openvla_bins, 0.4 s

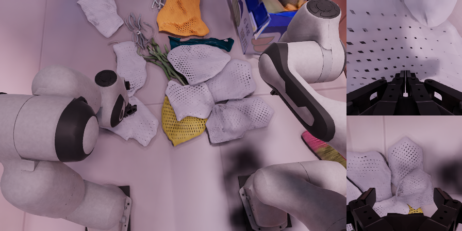R 325 -117 858, 1 35 94, 8 93 -35, 85. L -209 -3 1112, 0 35 94, 100 -7 2, 1. Camera 1074, -1 -34 -94

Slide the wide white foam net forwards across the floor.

128 128 128 128 128 128 255 87 127 130 128 128 128 0
